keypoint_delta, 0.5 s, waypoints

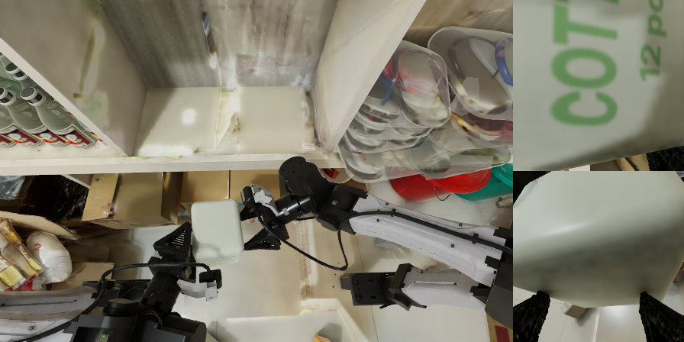R -21 542 86, -85 38 -37, -19 44 88, 80. L -140 515 64, 22 42 88, -5 91 -42, 84. Camera 1038, 1 92 40, 100 -1 0

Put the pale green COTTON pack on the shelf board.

R496464504493491504484471521 L508481499531491495504502497
